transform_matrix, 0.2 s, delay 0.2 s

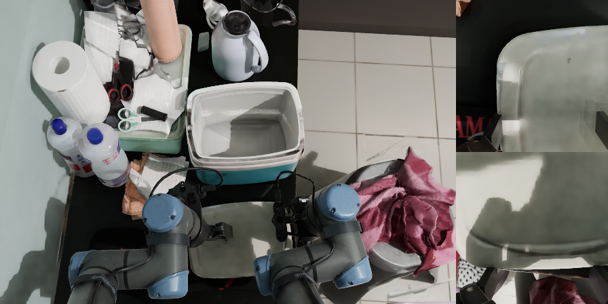R 446 -162 17, -2 20 -98, 99 13 1, 88. L 420 45 32, 4 -25 -97, 14 -96 26, 88. Camera 146 -20 1382, 35 2 -94, 6 -100 0
right matrix: -0.132 0.991 -0.021 0.446 0.971 0.134 0.200 -0.162 0.201 0.006 -0.980 0.017; gripper: 0.088
left matrix: 0.989 0.139 0.042 0.420 0.146 -0.957 -0.252 0.045 0.005 0.256 -0.967 0.032; gripper: 0.088

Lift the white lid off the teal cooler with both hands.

right matrix: -0.136 0.990 -0.026 0.446 0.969 0.139 0.206 -0.166 0.208 0.003 -0.978 0.017
left matrix: 0.990 0.139 0.038 0.418 0.144 -0.954 -0.261 0.049 0.000 0.264 -0.964 0.031
